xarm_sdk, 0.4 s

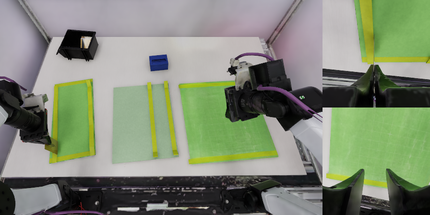R 260 -232 170, 50 14 -86, 27 -96 0, 35. L 198 401 74, 9 1 -100, 20 -98 1, 0. Camera 3 8 709, 45 -1 -89, -1 -100 1
right.set_servo_cartesian([260.2, -231.7, 169.6, 179.7, -31.1, 15.9])
right.set_gripper_position(361)
left.set_servo_cartesian([197.8, 401.5, 73.9, 179.2, -5.3, 11.9])
left.set_gripper_position(5)

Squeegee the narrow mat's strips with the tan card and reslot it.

right.set_servo_cartesian([260.0, -231.4, 169.4, 179.8, -31.0, 16.0])
right.set_gripper_position(372)
left.set_servo_cartesian([199.2, 405.0, 75.3, 179.8, -5.1, 11.5])
left.set_gripper_position(0)
